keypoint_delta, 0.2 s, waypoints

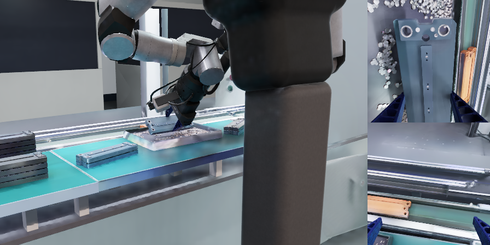R 100 68 1386, -59 58 56, 69 0 73, 103. L -42 245 1165, -42 73 55, -43 -69 58, 53. Camera 298, 0 21 98, 100 0 0

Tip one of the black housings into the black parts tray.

L506480502523547470522511475
